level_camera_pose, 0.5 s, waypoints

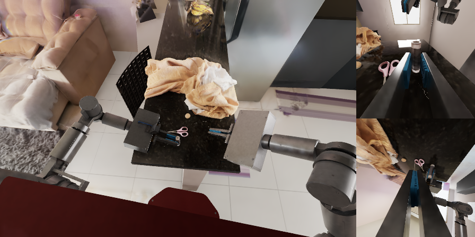R 113 486 245, -58 65 48, -38 31 -87, 0. L -14 571 254, 95 21 -24, -25 1 -97, 14. Base. Head 10 59. Camera 600, 0 85 52, 100 0 0
R528621311442565548462531413000 L497643314595521476475501403014 B500500500 E500500

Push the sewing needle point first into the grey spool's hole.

R521621312430540559446523419000 L497643313595521476475501403009 B500500499 E500499
